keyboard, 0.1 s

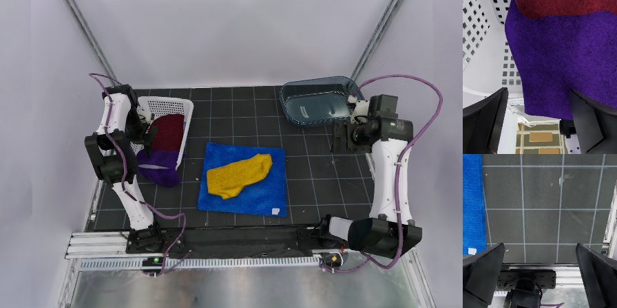R 369 714 425, -1 87 49, 100 -1 2, 86. L -361 826 482, -1 99 -16, 99 -1 -13, 74. Camera 954, -1 87 50, 100 1 0

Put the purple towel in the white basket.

L> f2
